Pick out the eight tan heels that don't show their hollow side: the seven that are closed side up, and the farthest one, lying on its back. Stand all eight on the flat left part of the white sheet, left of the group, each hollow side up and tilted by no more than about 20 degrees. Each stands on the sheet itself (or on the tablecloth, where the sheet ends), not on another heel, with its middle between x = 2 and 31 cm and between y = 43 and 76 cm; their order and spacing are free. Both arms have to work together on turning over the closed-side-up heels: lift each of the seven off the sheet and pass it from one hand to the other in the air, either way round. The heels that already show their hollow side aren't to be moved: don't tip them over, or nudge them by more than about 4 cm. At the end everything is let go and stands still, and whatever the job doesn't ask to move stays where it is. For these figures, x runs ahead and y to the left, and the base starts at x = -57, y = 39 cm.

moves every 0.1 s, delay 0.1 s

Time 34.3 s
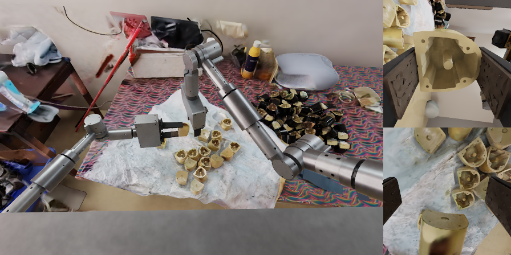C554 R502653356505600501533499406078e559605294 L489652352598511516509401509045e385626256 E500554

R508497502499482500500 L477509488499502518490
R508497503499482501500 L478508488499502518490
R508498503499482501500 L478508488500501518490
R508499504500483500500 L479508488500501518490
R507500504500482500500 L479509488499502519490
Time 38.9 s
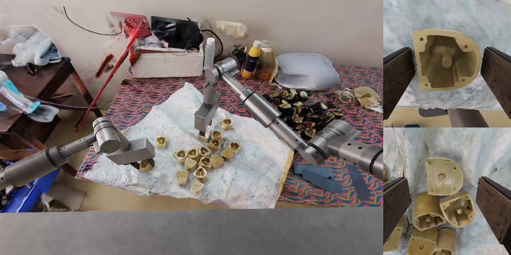C554 R515675367500600500545500589060e580607304 L451685328521598503597478513059e364617269 E500554

R500522500 L497489499
R500520499 L496482499
R500517499 L495478500
R500514500 L498482501499499497520
R500511500e493502495 L502487502498498494520
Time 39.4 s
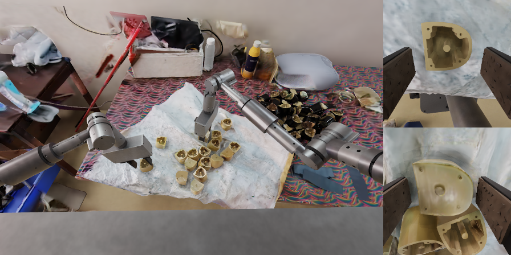C554 R515685367500600500545500589060e579609302 L450677327522598503597478513066e363616269 E500554

R499506500500500500460e494502495 L505490502498498492505
R499503499500500500460 L507491503498498490500
R500501500500500500460 L508492504497497489500
R500501500500500500460 L509493504497497489500
R500494500500500500460 L510494504497498489500
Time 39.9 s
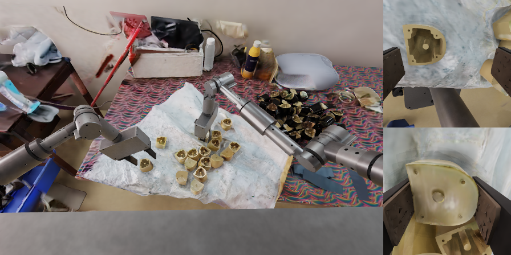C554 R515688367500600500544500590045e577609301 L454671329539592501591462517078e361616266 E500554

R500486500 L510494504497498489500
R500480500 L510494504497497489500
R500476500 L510495504497497490500
R499479499500500506490 L510496505497498490500
R497483497500500511490 L511495505497498489500e508506491
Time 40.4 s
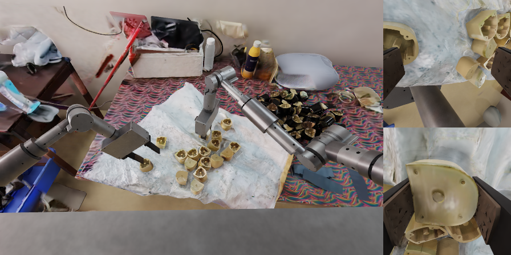C554 R515679366498600500544501590045e579610300 L459668331557582498580445523078e361618262 E500554

R497486493499501514490e513515482 L511495504497497489500e509507490
R495487491499501517490e513517477 L511496504497497489500
R494489489499501518490 L510496505497498489500
R493491487499501518490 L511495505497498489500
R492492487500501518490 L511495505497497489500
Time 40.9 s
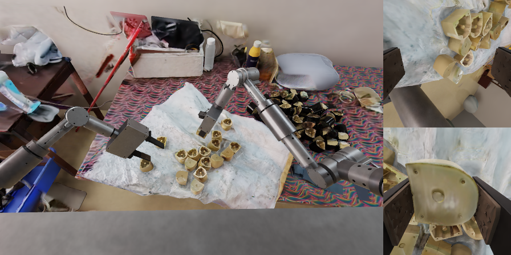C554 R512671362469595498542516589045e586617291 L465666334573569497566431529078e365620258 E500554

R492493486500500518490 L511495504497497489500
R492493485499500518490 L511495504497498489500
R491493486499501518490 L511495504497498489500
R491494486499501518490 L511495505497497489500
R491494486499501518490 L511494505497497489500
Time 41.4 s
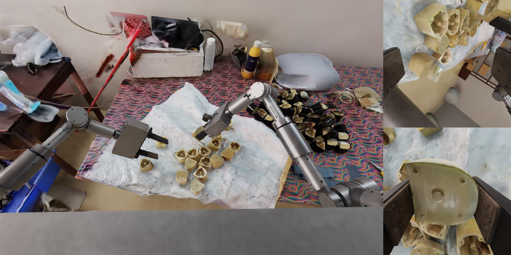C554 R508667355439579497535530589045e591623276 L471663336585552497549421536078e369622255 E500554

R491494486499501518490 L510494504497498489500
R489493486499501518490 L511494504497498489500
R489492487499501518490 L511494504497498489500
R489492488499501518490 L511493504497498489500
R490492489499501518490 L510492504497497489500
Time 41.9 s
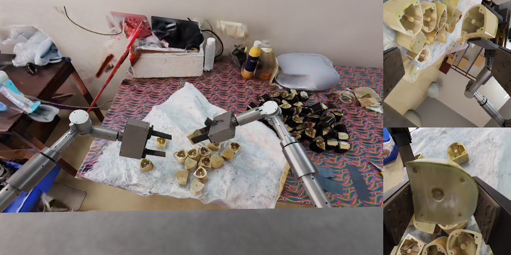C554 R502661348416553497523541588045e590626263 L477660338594533499530414542078e376625254 E500554

R490490489499501518490 L510492504497497489500
R490491491498501518490 L510492504497498489500
R491491493499500518490 L510490504497498489500
R492490495499500518490 L510489503497498489500
R492489497499501518490 L509489502497498489500
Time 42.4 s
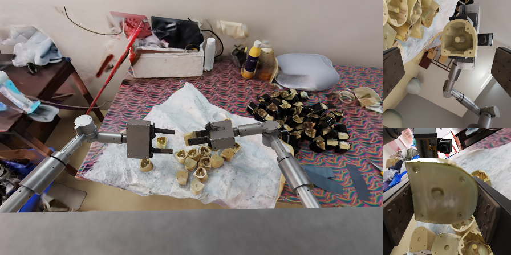C554 R497656343402522497508548587045e585627257 L482655340599513502510412547078e382626254 E500554

R493490498499501516490 L507491501497498491500
R494492499499500513490 L505492501498498493500
R497496500499500506490 L502495501499499496500
hold
hold
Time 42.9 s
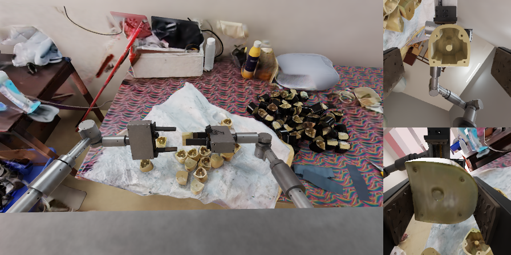C554 R494653342400501498498551586045e581626258 L484652341600500504498414551078e387627253 E500554

hold
hold
L509500501500499500486
L518499501499498500486
L520499501499498500495
L519500500
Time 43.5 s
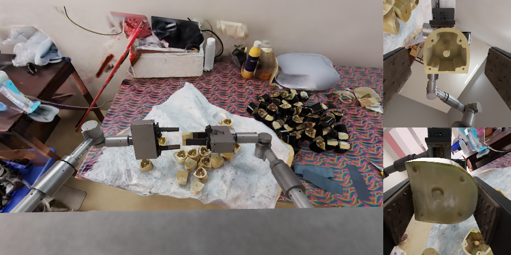C554 R494653342400501498498551586045e581626258 L488651342600500507496414551066e389628253 E500554

L515500500
L511499500
L506500500500500500460
L502500500500500500460
L501500501500500500460
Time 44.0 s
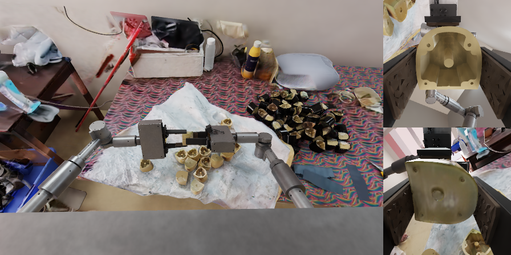C554 R494653342400500498498551586045e581626258 L494651342600500507496414551046e393628253 E500554

Re505501501 L500500501500500500460
R500501500500500500534e506502501 L500500500500500500460
R501501500501500500534
R507501500500500500525 L494501500
R512500500 L488501499
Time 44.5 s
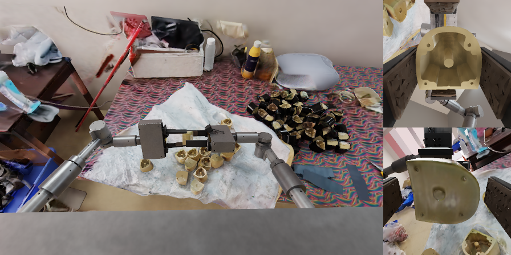C554 R495653342400500498498550586077e583626258 L495651342600500507496414551046e392628253 E500554

R513501500502498497500 L486502497501501505490
R514502500505496494500 L487503496503501510490
R514502500506494491500 L486505495504501514490
R514503500507493489500 L486505494504501517490
R514503500508493489500 L486506494504501518490
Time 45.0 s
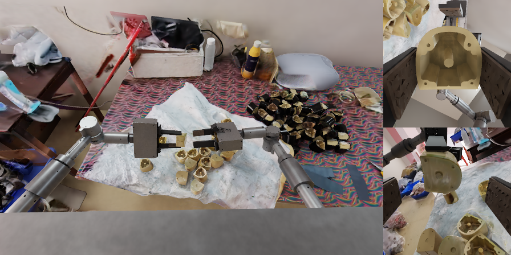C554 R502654342401511491497545589078e588626261 L488652340599516506511413548046e385627251 E500554

R514503500507493489500 L487506492504502518490
R513502499507493489500 L488507492505502517490
R513503499508493489500 L488507492505502517490
R513503500508492489500 L488507492504501518490
R514503500507492489500 L489507492505501518490
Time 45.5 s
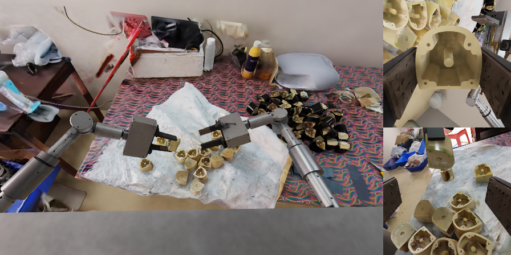C554 R509655342407533481492533594078e596626267 L482655336588547506541419542046e375624251 E500554

R514503500507493489500 L489508491505502517490
R513504499508493489500 L490508491504502517490
R513504499508492490500 L490508492504502518490
R514504499507492489500 L491507492505502517490
R514504499507493489500 L491508492504502517490
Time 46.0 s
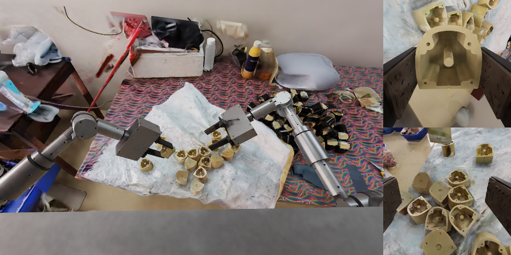C554 R516656342419554475484522596078e602624274 L476659331568573508567434535046e371623255 E500554

R513504499507493489500 L491509491504502518490
R513505499507492489500 L493508492505502517490e510501511
R513504499508492489500 L493508492505502517490e513502511
R513505499508492489500 L493509493504501517490
R513505499507492490500 L494510493504501517490
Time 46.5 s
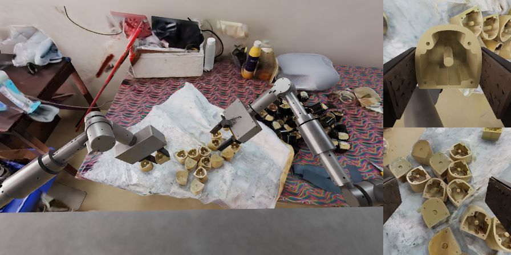C554 R524658342436573474475512596078e607622280 L471664327540591512586458529046e374622262 E500554

R513506498507492489500 L495510493504502517490
R513506498507492489500 L495511493504502517490
R513506499507492489500 L496512495504502517490
R513506499507493489500 L497512496504502517490
R512507498507492489500 L498512498504501515490
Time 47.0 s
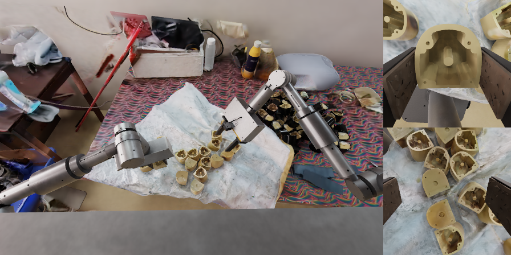C554 R531661342457587478463506593078e611619286 L468670323509598518596487525046e383622270 E500554

R513508498507492489500 L499514498503501512490
R513508499507492489500 L500516499502501506490
R511508498507492490500 L501517499
R506506498504495494500 L500511499
R507507498504495494500 L499509500
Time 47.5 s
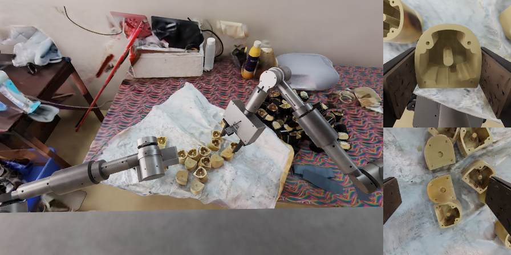C554 R537664342477596486452501588078e613617289 L468678323495598522597499523046e389621274 E500554

R510510498506493491500 L500511500
R506508498504495494500 L500508500e502503494
R504507498503496495500 L500505500e502502495
R505508498503495494500 L500505499
R504508498503495494500 L500504500
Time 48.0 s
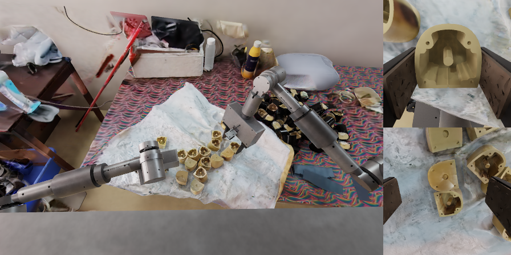C554 R541666343489599493446500584078e615616291 L468682322495598522597500523046e389622272 E500554

R504507498503496495500 L500504500
R503507497502497496500 L499504500
R502508497502497496500 L499505500
R502508498502496495500 L500505500
R501506498501497497500 L500504500
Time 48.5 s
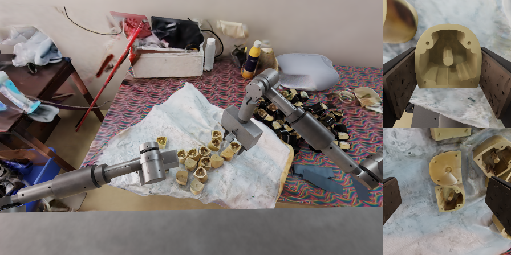C554 R542669343499600498441501581078e614616292 L468684323495598522597499523046e388622272 E500554

R500504498
R501504497
R501503497
R501503497
R500502499
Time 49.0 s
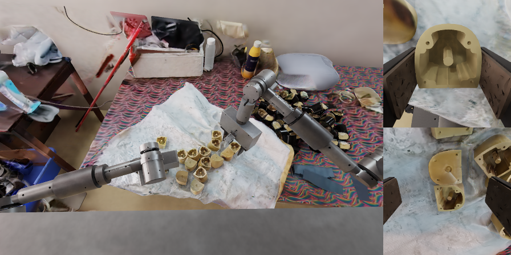C554 R542669343500600499439501580078e614616293 L468684323495598522597499523046e388622272 E500554

hold
hold
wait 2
R500508501500500500479 L500500500500500500514
R499514502500500500479 L500500501500500500513
R499517502500500500493 L500500501500500500508
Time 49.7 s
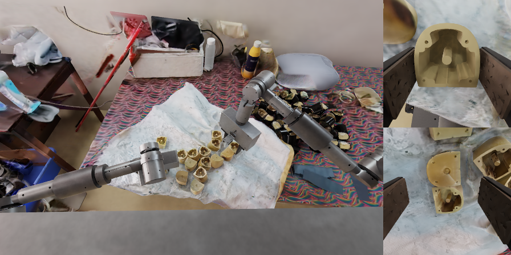C554 R542671343500600500439500579061e614616293 L468684323495598522597499523055e388622272 E500554

R499518501
R500520500 L500494498
R500522500 L500489496
R500520499 L502483496
R500517499 L502478496
